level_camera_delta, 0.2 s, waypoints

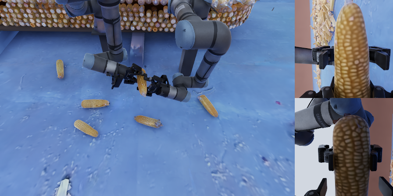R -32 681 627, -90 -44 -4, -43 90 -2, 88. L -14 689 669, 90 44 4, -44 90 -2, 51. Camera 1047, 1 79 61, 100 -1 0

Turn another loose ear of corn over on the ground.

R500500500500500500460 L500500500500500500459
